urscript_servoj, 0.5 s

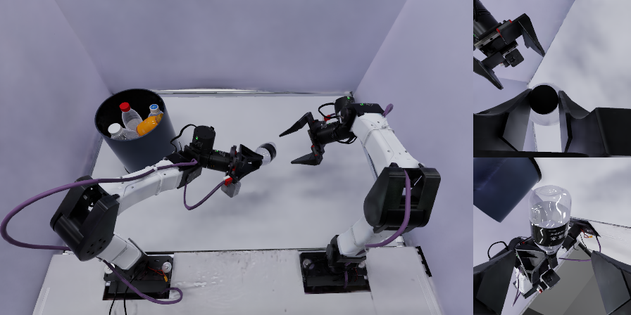R joints -2 96 81 -64 -50 48, 311 -171 221, 15 76 -63, -66 -40 -64, 87. L joints -40 91 55 13 57 80, 258 -67 219, -15 -97 -20, -45 25 -86, 29. Camera -110 9 856, 52 -2 -85, -2 -100 1
servoj([-0.0411, 1.6704, 1.4101, -1.1250, -0.8641, 0.8430]) # right
rq_move(0) # right
servoj([-0.7018, 1.5898, 0.9624, 0.2356, 0.9974, 1.3961]) # left
rq_move(170) # left

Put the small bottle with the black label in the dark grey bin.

servoj([-0.1877, 1.2915, 1.3120, -1.0938, -0.4794, 0.2411]) # right
servoj([-0.5408, 1.4449, 1.0142, 0.2052, 0.7636, 1.1913]) # left
rq_move(255) # left
